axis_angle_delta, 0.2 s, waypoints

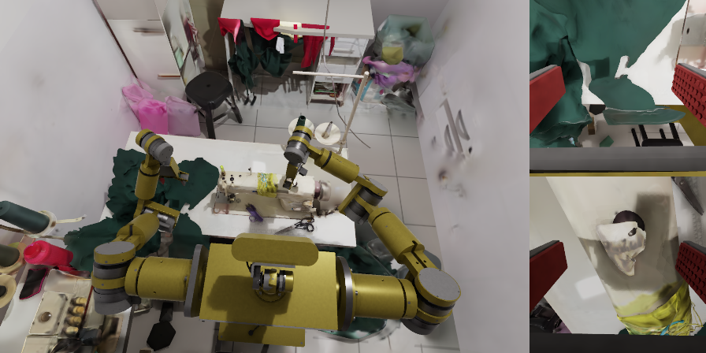R 459 -74 239, -1 0 -100, -94 35 1, 83. L 405 435 225, -2 2 -100, 2 -100 -2, 83. Camera -40 21 1326, 42 2 -91, 8 -100 1

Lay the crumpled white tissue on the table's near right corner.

right position: 0.0 0.2 -0.3; rotation: 0.38 -0.66 -0.65 0.2
left rotation: -0.88 0.27 -0.40 0.1
